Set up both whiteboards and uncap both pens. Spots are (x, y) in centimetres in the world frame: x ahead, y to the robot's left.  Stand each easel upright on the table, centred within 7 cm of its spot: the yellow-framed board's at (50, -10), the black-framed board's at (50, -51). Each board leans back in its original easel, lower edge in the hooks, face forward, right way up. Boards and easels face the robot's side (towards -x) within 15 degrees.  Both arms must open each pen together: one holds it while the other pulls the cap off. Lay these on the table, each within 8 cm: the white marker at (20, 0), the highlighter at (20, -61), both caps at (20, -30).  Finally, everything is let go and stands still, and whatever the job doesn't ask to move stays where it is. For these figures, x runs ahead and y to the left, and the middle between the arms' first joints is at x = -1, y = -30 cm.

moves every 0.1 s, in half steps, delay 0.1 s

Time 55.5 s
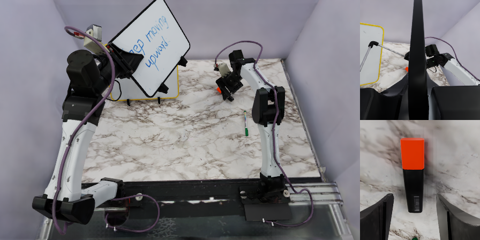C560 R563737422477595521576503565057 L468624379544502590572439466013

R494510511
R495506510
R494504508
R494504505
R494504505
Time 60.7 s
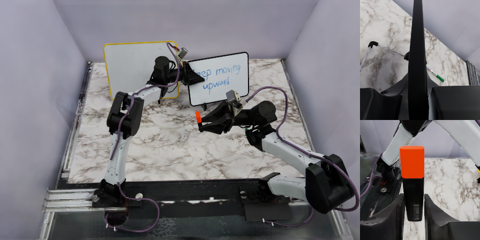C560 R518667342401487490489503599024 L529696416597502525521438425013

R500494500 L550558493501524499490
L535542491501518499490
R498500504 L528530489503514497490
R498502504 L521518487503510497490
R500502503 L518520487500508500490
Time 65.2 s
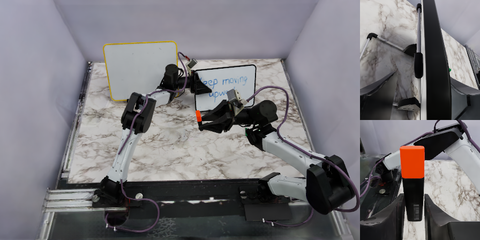C560 R518666342401487490489502599024 L536711414599501513511437423058

L500488503
L479484503
L459482502
L411478499
L370462500
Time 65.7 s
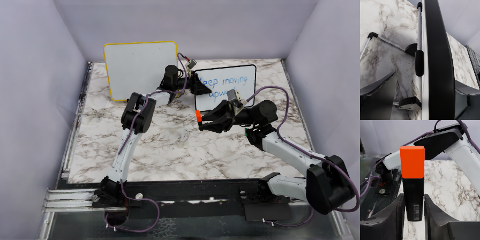C560 R518666342401487490489502599024 L535713413599502513511435424058

L345442506509500498500
L347430507512500495500
L383434491513504497500
L415450476510508499500
L449452449513512499500
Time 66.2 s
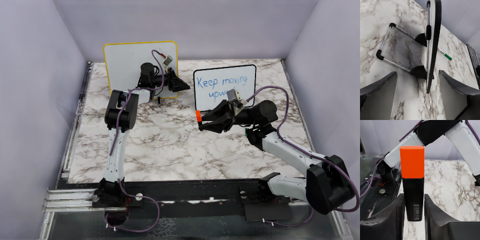C560 R518666342401487490489502599024 L508707417598501519515437424058

L462446435516510500500
L470426406527508500500
L477404387540504500500
L487390367550502499500
L497384364557500498500
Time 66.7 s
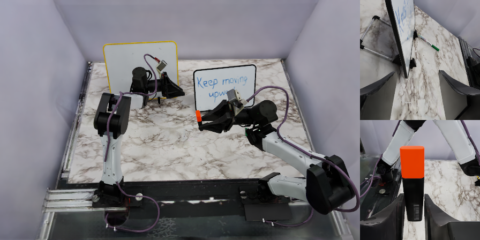C560 R518666342401487490489502599024 L503699401599500516513442420058

L506394361557500495500
L507406363553498493500
L496416365550494488500
L487418370548492482500
L488414372547492477500
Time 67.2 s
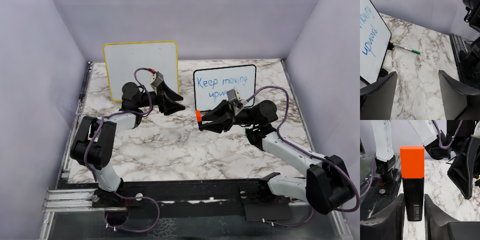C560 R518666342401487490489502599024 L503678368599490513509471405058

L495408374544494474500
L504410387537496475500
L509418401531496478500
L507442435518494484500
L507468462509492489500
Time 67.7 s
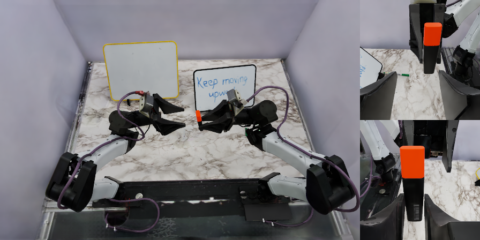C560 R518666342401487490489502599024 L504659342596471504504500400058

L503496495497490497500
L505518514489490502500
L504528523486490505500
L503528521486492505500
L503526519488494505500
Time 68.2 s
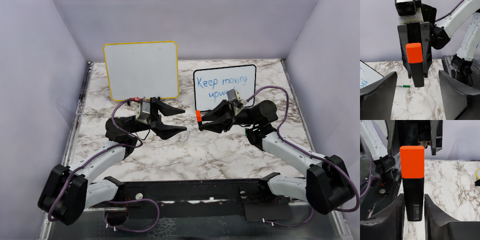C560 R518666342401487490489502599024 L504656339594467505507503400058

L503524516488494505500
L505522514490496504500
L502518511491498505500
L502512506
L501506504
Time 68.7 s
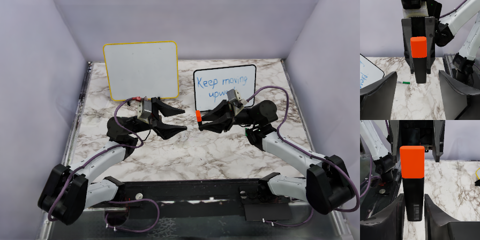C560 R518666342401487490489502599024 L504658341595469509509499400058

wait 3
L499496499
L499496499
L499496499
L499496499
L499496499
L499496499
L499496499
L519484497
L540472497
L559464501
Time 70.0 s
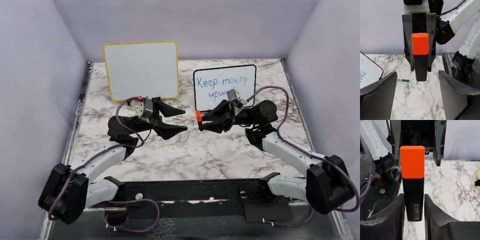C560 R518666342401487490489502599024 L506659340595470507507498400058

L572462509
L561476518497494500500
L551486522497490500500
L530490519497490500500
L516490515499492499500
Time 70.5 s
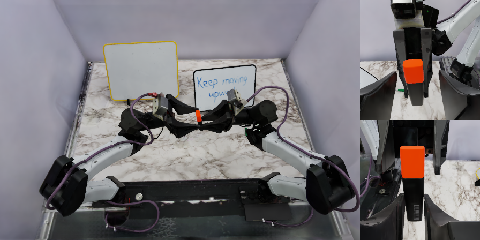C560 R518666342401487490489502599024 L517655340595470505505499400058

L506488510500494497500
L505488509
L505486506
L504484504
L503484503
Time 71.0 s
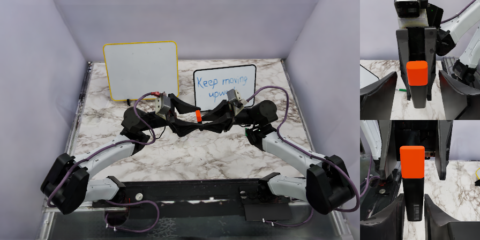C560 R518666342401487490489502599024 L517654341595470507507498400058

L503492500
hold
hold
hold
hold
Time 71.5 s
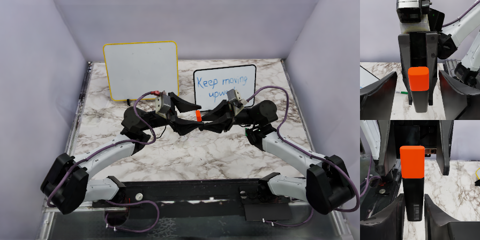C560 R518666342401487490489502599024 L518653342595469508508499400058

hold
L499500499499500501460
L499500499500500500460
L499498499500500500460
L499498499500500500476
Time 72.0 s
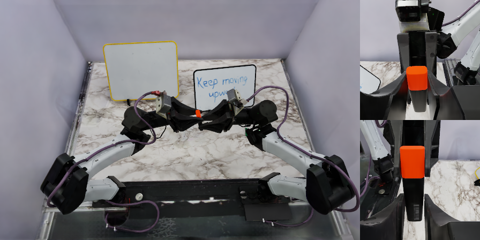C560 R517666342401486490490502599024 L518653342595470508508498400024

L499498499500500500476
L499498499500500500476
hold
hold
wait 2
R500514497495496497490 L496476498507498493490
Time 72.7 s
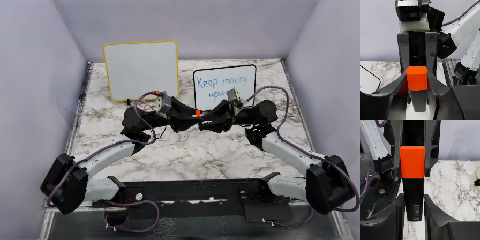C560 R518666342401487490490502599024 L518653341595470508508498400024

R502526496489496494490 L489454496515496487490
R502538493484494490490 L485432495522494480490
R502550490478492487490 L479412492527492473490
R502560490474492483490 L474394488533492468490
R504568489468492482490 L470378484538490464490
R505574488466490479490 L466368482541490461490
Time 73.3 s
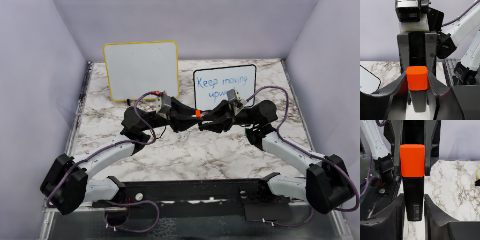C560 R517666342401487490489502599024 L518653341595470508508498400024

R504576486466490479490 L463360479544490459490
R505556490474494486490 L471408483532492469490
R503536492485498492490 L485462495515494484490
R504528496489500494490 L494490505506496492490
R504524496490500495490 L497496505503498495490
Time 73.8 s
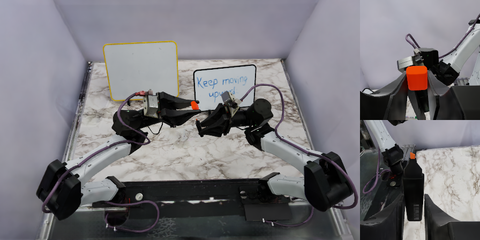C560 R518673340401493486485516598024 L514635338588452505513515402024

R503524497492500497490 L498498504
R503522497493500495490 L498500504
R503518497495500497490 L500502506
R501508499 L501506507
R501504499 L501508507
